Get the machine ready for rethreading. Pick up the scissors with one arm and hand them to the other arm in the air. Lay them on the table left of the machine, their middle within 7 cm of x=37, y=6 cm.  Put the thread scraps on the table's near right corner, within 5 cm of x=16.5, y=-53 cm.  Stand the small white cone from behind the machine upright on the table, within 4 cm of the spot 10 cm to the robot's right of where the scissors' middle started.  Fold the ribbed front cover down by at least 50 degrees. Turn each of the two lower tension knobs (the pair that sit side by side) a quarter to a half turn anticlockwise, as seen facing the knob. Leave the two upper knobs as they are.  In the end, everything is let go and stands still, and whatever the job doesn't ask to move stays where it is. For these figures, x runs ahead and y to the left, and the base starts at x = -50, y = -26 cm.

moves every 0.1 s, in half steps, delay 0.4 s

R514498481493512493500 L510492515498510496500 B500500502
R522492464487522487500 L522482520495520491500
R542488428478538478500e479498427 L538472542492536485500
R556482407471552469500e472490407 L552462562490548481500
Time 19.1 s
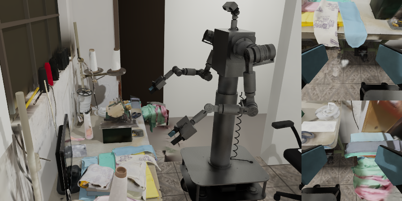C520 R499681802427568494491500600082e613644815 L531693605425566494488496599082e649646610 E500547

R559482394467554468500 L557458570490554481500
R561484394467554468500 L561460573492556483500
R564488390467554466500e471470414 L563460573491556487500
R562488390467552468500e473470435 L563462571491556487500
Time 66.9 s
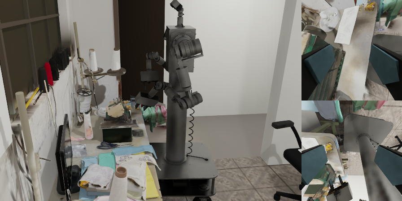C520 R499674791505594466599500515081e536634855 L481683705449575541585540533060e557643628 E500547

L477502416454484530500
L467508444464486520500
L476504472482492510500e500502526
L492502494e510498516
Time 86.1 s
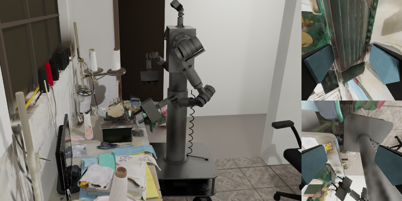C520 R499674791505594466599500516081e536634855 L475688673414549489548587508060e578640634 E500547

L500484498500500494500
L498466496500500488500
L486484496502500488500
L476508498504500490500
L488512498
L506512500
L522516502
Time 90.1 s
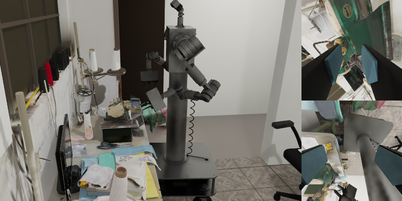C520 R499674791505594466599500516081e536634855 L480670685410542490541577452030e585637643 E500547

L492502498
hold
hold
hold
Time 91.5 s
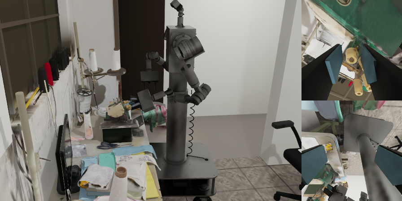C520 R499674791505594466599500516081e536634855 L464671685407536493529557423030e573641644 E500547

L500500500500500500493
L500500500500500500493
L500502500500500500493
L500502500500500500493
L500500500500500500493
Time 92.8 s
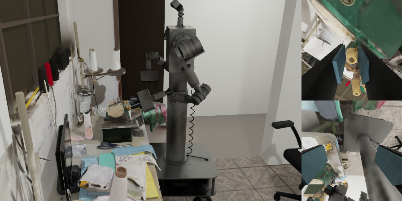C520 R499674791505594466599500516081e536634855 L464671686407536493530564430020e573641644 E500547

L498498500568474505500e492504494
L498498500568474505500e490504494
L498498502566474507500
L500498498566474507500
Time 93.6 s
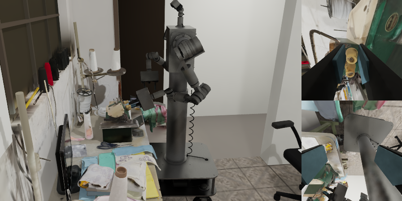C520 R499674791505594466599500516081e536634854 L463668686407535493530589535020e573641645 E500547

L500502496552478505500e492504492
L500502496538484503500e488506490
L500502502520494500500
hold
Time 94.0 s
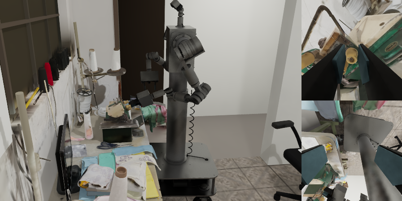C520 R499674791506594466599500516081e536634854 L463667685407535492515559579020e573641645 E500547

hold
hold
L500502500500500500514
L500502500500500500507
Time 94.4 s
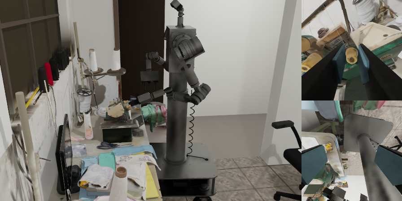C520 R499674791506594466599500516081e536634854 L463667685407535491509545589020e572641645 E500547

hold
hold
hold
hold
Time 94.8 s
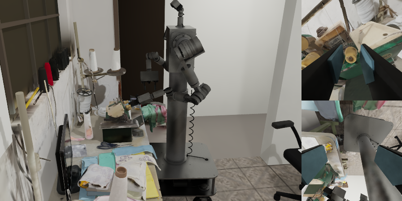C520 R499674791506594466599500516081e536634854 L463668685407536492509545589030e572641645 E500547

hold
L510498500
L522494502
L526492502
L526492502
L514496500
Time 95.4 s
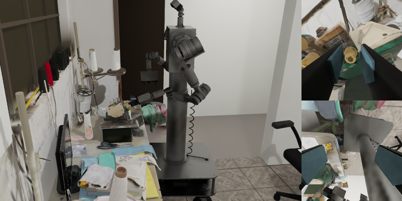C520 R499674791505594466599500516081e536634854 L463668685407536492509545589027e573641644 E500547

L504500500
hold
hold
L500500498486506498500
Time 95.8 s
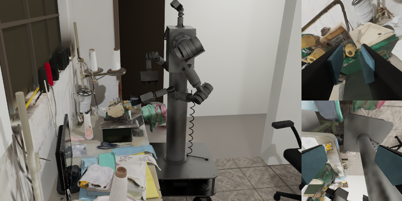C520 R499674791505594466599500516081e536634855 L468666686407536492510544589027e576640644 E500547

L502502496470512498500
L504504492448520495500
L504504490428528493500
L506504490420530493500
L506504490418532493500
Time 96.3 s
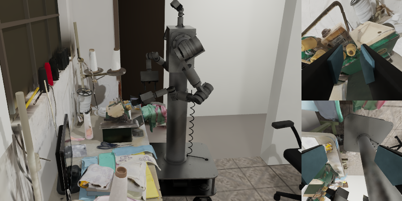C520 R499674791505594466599500516081e536634855 L468666685407536492513551585027e576640644 E500547

L504502486418532493500
L502502482416532493500e512498490
L500500482416532495500e512498492
L500502478416530495500
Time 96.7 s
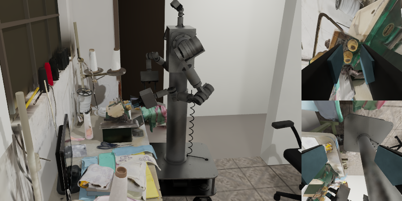C520 R499674791505594466599500516081e536634855 L469667683407536492532589533027e577640641 E500547

L498500478418528495500
L496500480422528497500
L498500486442520497500
L500500490460512497500e510498500
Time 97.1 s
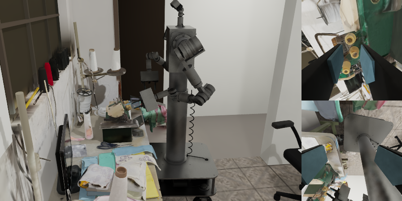C520 R499674791505594466599500516081e536634855 L470667679407535492535586464027e578640638 E500547

L500500496482506500500e512496504
hold
hold
hold
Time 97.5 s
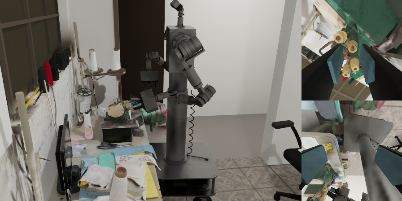C520 R499674791505594466599500516081e536634855 L469667676406533491529562427027e578640634 E500547

hold
L488506496500502498500
L476510494
L474508494
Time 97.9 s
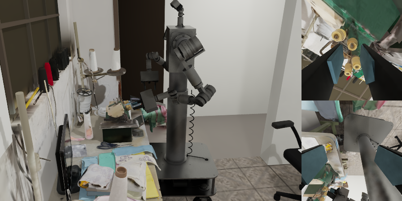C520 R499674791505594466599500516081e536634855 L469667676406532491528558424027e578640635 E500547

L476508496
L486504498
L496502500
hold
hold
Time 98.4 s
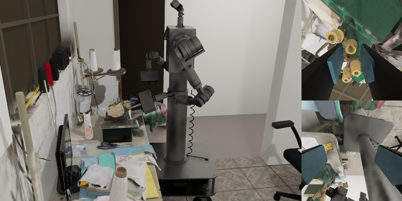C520 R499674791505594466599500516081e536634855 L465669675406533491528558424027e576641634 E500547

hold
hold
L500500500500500500495
L500500500500500500495
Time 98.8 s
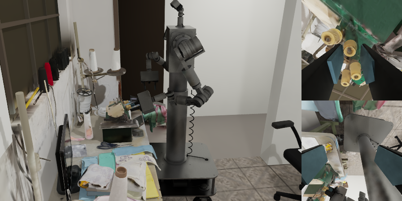C520 R499674791505594466599500516081e536634855 L464669674406533491528558423027e575641634 E500547

L500500500500500500493
L500502500500500500493
L500502500500500500493
L500500500500500500495
L500500500500500500495
L500502498516494502506
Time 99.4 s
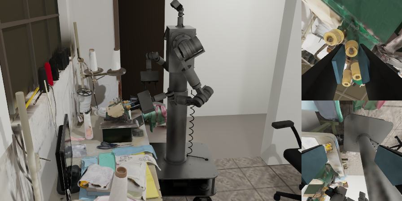C520 R499674791505594466599500516081e536634855 L464669675406533492527558423020e575641634 E500547

L500504498530488502500
L500504498548482505500
L502504498564478507500
L502504498568478507500
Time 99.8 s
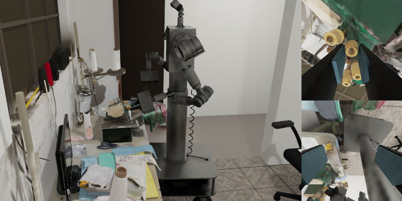C520 R499674791505594466599500516081e536634855 L464669675406533492528563427020e575641634 E500547

L502506498568476507500
L500506498568476507500
L500506498566476507500
L502506498566476507500
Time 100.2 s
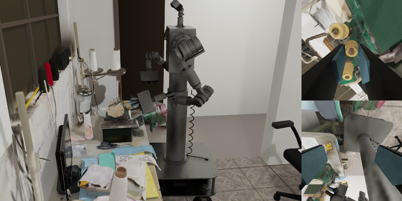C520 R499674791505594466599500516081e536634855 L464669675406533492533588466020e576641635 E500547

L502506500568476507500
L502506500568476507500
L502506500568476507500
L500506502566478505500
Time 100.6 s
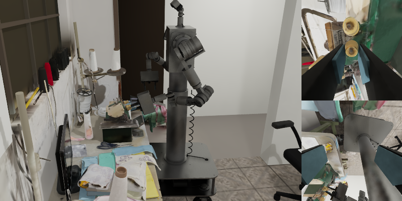C520 R499674791505594466599500516081e536634854 L465670675406532492529593521020e576641635 E500547

L500506502566478505500
L500504500554482505500e492504494
L502504500538486505500e490504492
L502504502518494502500
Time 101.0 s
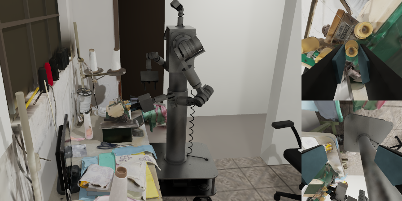C520 R499674791505594466599500516081e536634854 L465671675405531491517570569020e576641635 E500547

hold
hold
hold
hold
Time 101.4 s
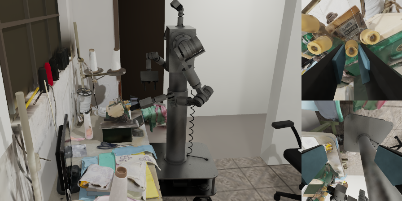C520 R499674791506594466599500516081e535634854 L465671675405531491507546589020e575641635 E500547

L500502498500500500514
L500502498500500500506
hold
hold
hold
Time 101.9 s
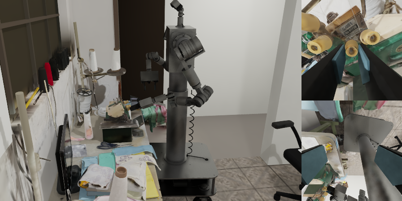C520 R499674791506594466599500516081e536634854 L465671675406532491507546589027e575641635 E500547

hold
hold
L520494502
L542486505
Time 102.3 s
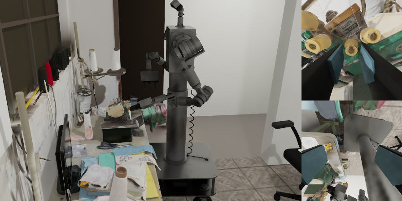C520 R499674791505594466599500516081e536634855 L465672675406532491507546589027e576641635 E500547

L552486507
L550486507
L530492502
L508500500
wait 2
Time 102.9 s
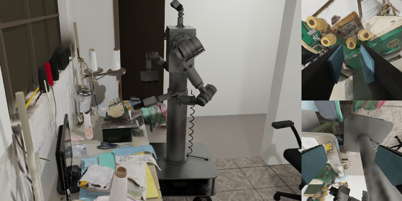C520 R499674791505594466599500516081e536634855 L474668676406532491507546589027e581639634 E500547

L506498478512492496540
L511496456522484492540
L511498422534474486534
L509498396544468483515
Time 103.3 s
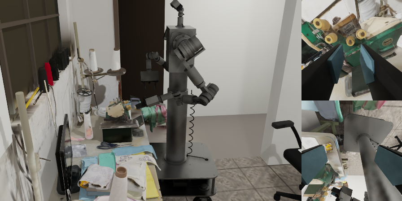C520 R499674791505594466599500516081e536634855 L476668677406532492508545589027e584638634 E500547

L500500386538472483500
L488502384532476482500e504496472
L472504388524482484500e481506460
L464506389518486484500
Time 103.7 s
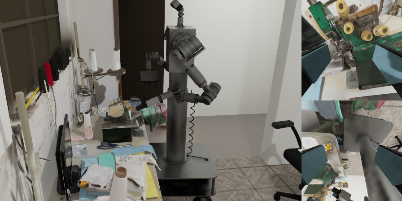C520 R499674791505594466599500515081e536634855 L477667664410541485496526596073e587636632 E500547

L446496397514492484500
R502498502 L431484403512498486500
L411472419506508486500
R502506502 L401468433502512484500
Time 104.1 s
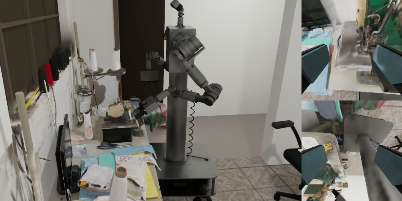C520 R498674791505594466599500515081e536633855 L473671637421559483481504598075e584633619 E500547

R500512500 L391460450500522484500
R500512500 L387454464500528486500
R500510500 L386448476496536486500
R500506500 L386444486496540486500
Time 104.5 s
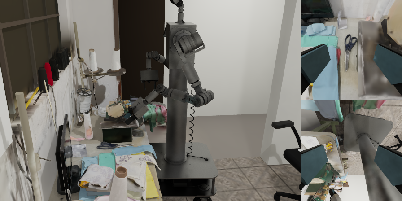C520 R499673791505594465599500515081e539628855 L457668620430571490485499599075e560624593 E500547

L392448510498540490500
L396452530498540492500
L417470559498532496500
L435478573500522500500
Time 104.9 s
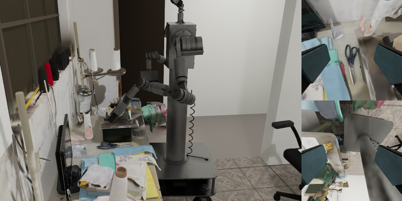C520 R499674791505594466599500515081e539628855 L434660616440579508512499599075e531608577 E500547

L455496587502518500500
L455496587500516502500
L467500572500512502500
L475496556502510502500
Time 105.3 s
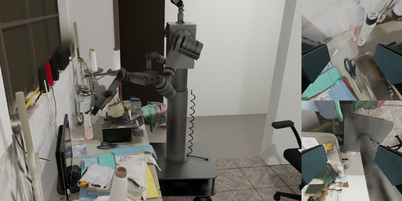C520 R499674791505594466599500515081e539628855 L418654624445582519534500594075e511596577 E500547

L488500528
L496498506
hold
hold
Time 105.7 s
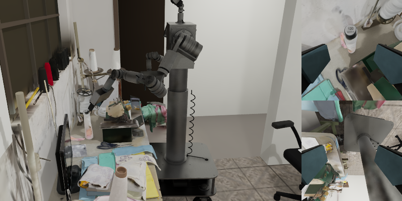C520 R499674791505594466599500514081e540628855 L409655641448581526544500590075e501598587 E500547

hold
L482514502502500504500
L468532502504498508500
L460546504504498508500
L458554508504500508500
L460550514
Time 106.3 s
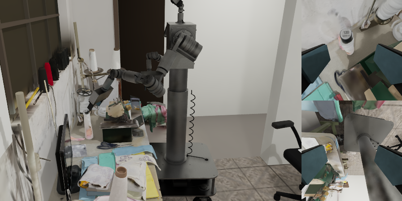C520 R499674791505594466599500514081e540628855 L408655643447581527545500589075e499598589 E500547

L466546516
L470540518
L472536516
L484518510
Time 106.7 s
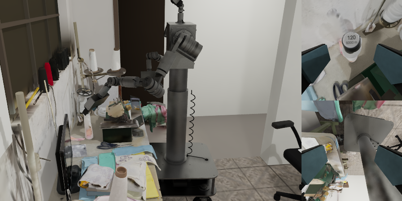C520 R499674791505594466599500514081e540628855 L399667644443577528545501589075e497603597 E500547

L496502504
hold
hold
hold
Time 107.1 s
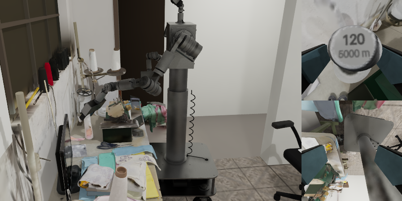C520 R499674791505594466599500514081e540628855 L393674647443577529545500589075e494604604 E500547

L500498500500500500494
L500498500500500500494
L500500500500500500489
L500500502500500500489
L500498500500500500489
L500498500500500500489
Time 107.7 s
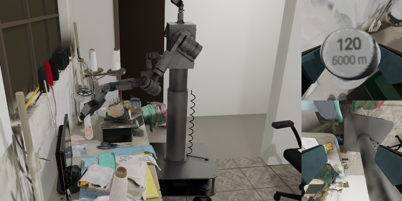C520 R499674791505594466599500514081e540628855 L393674647442577529545500589070e493604605 E500547

L500500500500500500489
L500500500500500500489
L500498500500500500489
L500498500500500500489
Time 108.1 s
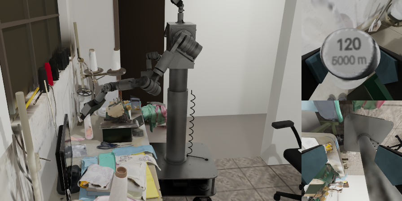C520 R499674791505594466599500514081e540628855 L393674647442577529545500589054e493604605 E500547

L500500500500500500489
L500500500500500500494
L500498500500500500494
L500476498500500500494
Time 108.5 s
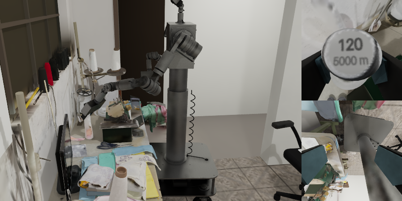C520 R499674791505594466599500514081e540628855 L393674647442577529545500589044e493604605 E500547

L500456498500500500504
L512450466500512500500
L525454436500522500500
L535456404498528500500
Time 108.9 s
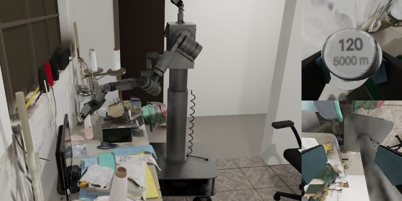C520 R499674791505594466599500514081e540628855 L394673648443577529545500589044e493603604 E500547

L545454396500534500500
L553446396500532502500
L561440405500528502500
L579440425502532502500
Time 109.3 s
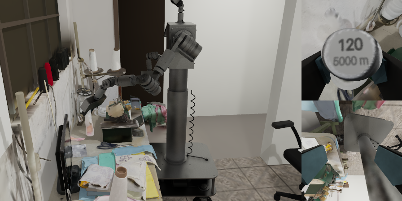C520 R499674791505594466599500514081e540628855 L399663637449577538559499581044e496595591 E500547

L593442443504538502500
L606452473506540504500
L614460497506542506500
L620474513508542504500
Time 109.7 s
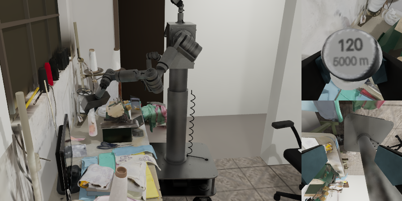C520 R499674791505594466599500514081e540628855 L413651618459576550577500564044e505586576 E500547

L618478523510540502500
L620488531510538502500
L620494537510536502500
L616500549508534500500
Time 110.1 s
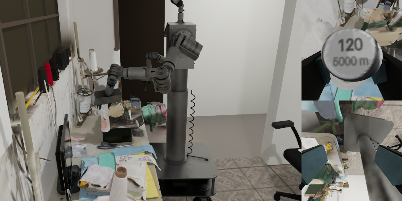C520 R499674791505594466599500514081e540628855 L437642616475572565593500536044e517582566 E500547

L609500561506532500500
L593504579506526500500
L579506595504520500500
L561508607502514500500
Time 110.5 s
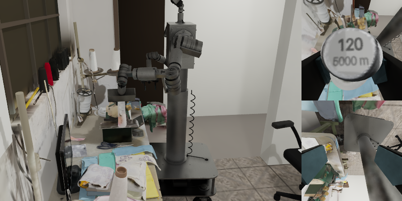C520 R499674791505594466599500514081e540628855 L462640625493566574600500509044e527583562 E500547

L549510615502508500500
L535508622500504500500
L525508624498500500500e432490515
L514506628498494500500e370398506
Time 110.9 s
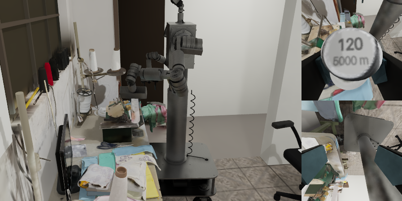C520 R499674791505594466599500515081e540628855 L479642644504565576600500494044e531586562 E500547

L510508620492492498500
L500508634490486500500e431544583
L498500636492484500500
L492502632494480500500
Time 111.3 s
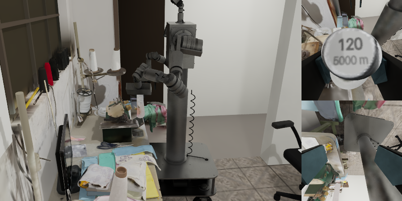C520 R499674791505594466599500515081e540626855 L484644669504565576600499495044e522591569 E500547

R500506502 L490502632496482500500
R498514500 L482512630496480500500e506608660
R500514500 L478516628496478498500e516590666
R500510500 L474526622498476496500
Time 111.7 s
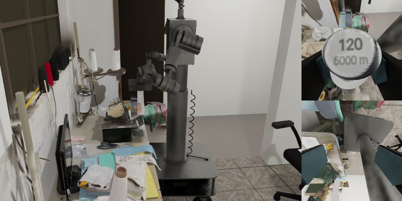C520 R499672791505594465599500515081e542621855 L482647696495571570600500508044e512600588 E500547

R500506500 L466534618498474496500
L461544611498474496500e538534651
L459546609500472496500e550524651
L469550588500476494500
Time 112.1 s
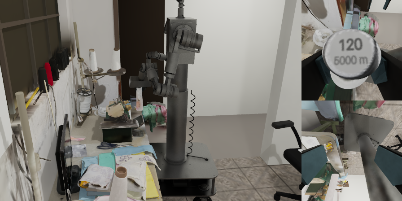C520 R499674791505594465599500514081e542620855 L476652721484575564597500525044e514617620 E500547

L477554570498484496500
L487548540500492498500e523502554
L498540518e526506528
L502534504
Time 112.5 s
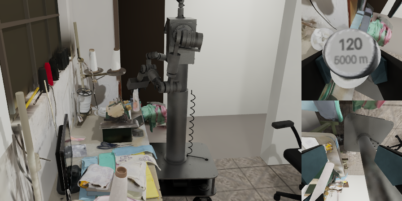C520 R499674791505594465599500515081e543620855 L469662744474576560590497543044e521622646 E500547

L500522500
L500510500
hold
hold
